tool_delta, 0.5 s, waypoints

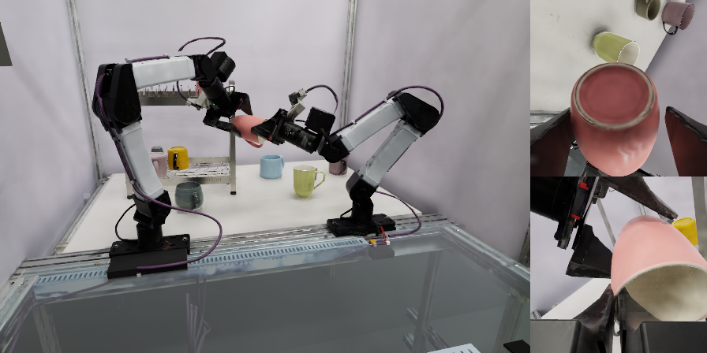R -29 178 1006, -80 -32 52, 41 35 84, 4. L -74 173 1063, 28 70 65, 40 -70 59, 79. Camera 469, 0 31 95, 100 0 0

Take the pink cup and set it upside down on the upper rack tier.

R500498500501499500496 L501497504502501500452
